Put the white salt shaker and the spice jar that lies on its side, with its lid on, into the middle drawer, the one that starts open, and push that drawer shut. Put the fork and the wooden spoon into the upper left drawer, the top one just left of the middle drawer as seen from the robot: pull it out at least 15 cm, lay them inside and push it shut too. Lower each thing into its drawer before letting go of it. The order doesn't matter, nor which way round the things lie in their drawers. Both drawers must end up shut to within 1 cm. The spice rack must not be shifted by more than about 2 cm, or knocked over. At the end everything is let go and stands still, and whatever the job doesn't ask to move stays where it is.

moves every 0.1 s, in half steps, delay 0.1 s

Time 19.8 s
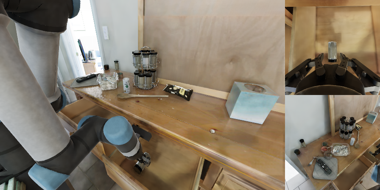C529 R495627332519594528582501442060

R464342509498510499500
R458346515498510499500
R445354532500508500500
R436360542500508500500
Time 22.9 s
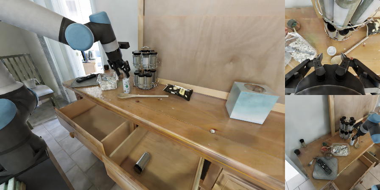C529 R472557412520594527581500441066

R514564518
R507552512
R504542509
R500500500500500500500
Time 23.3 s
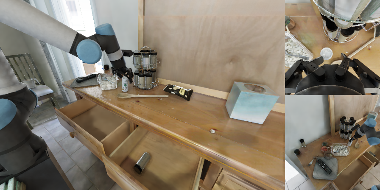C529 R475564415521593529582499443066

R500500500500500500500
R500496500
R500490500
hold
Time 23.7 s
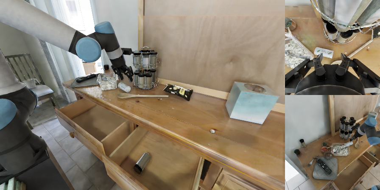C529 R475563415522593529582498443066

hold
R496500499498490499500
R494500498497482497500
R492496498492462492500
R490494497491450489500
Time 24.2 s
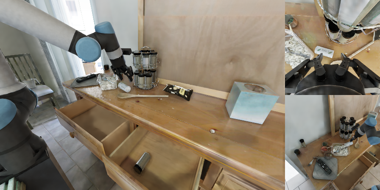C529 R475564415521593529586496450066

R486492498487434486500
R486490498488428484500
R486490498488422482495
R487490501490424485495
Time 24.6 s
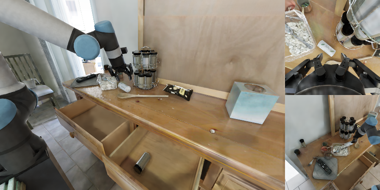C529 R472563415517594529598486489066

R487490503490424485500
R489490503490424483500
R489492503492428483500
R490494506494434484500
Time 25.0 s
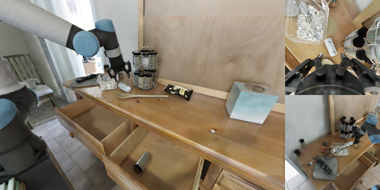C529 R469562415511595530590477538061

R492494506497452489500
R495494505498466491500
R497494503501484498500
R499494502501494498500
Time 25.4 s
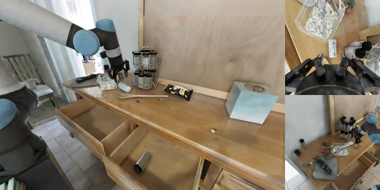C529 R468562416509595531573473563061

R501494502
R502496501
hold
hold
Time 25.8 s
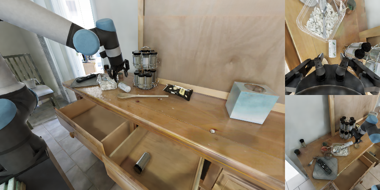C529 R468562416509595531572473563061

R500512506
R503528513
R504556522
R505572526
R504570524
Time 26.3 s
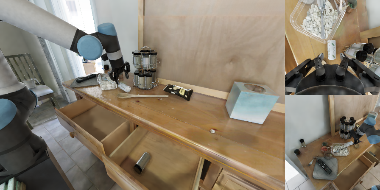C529 R469567419509595531572472563061

R503558518
R501542511
R500536508
R496522505
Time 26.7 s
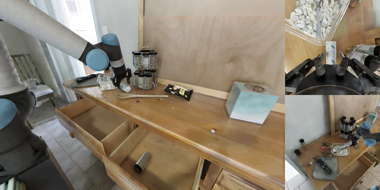C529 R470576422509594531572472563061

R498514501
R496506499
R496506499
R496506499
R498506499
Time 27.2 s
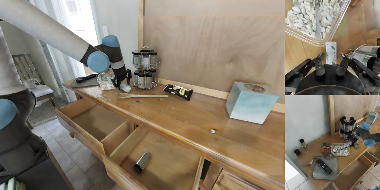C529 R470578422509595531572472563061

R498504499
hold
hold
hold
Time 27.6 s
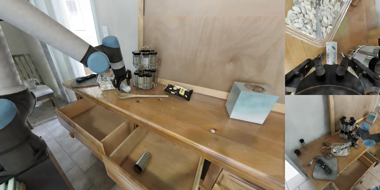C529 R469578422509595531572473563061

hold
R500500500500500500460
R500500500500500500460
R500500500500500500460
R500500500500500500460
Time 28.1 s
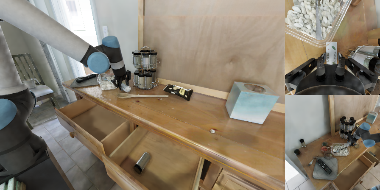C529 R469578422509595531572472563041

R500500500500500500463
R500500500500500500463
R500500500500500500463
hold
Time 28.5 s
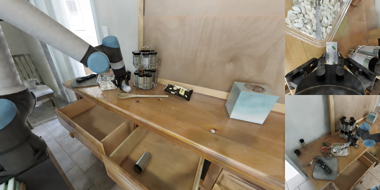C529 R469578422509595531572472563037

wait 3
R512492487
R524484475
R528458460
R525434455
R517406434500504500490
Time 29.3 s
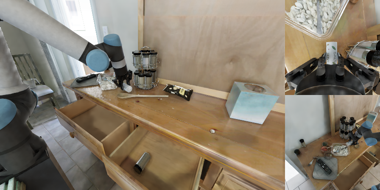C529 R472575417508595531572473564038

R513396416500508500490
R510420384501520504490
R509452363500528506490
R512484347500536508490
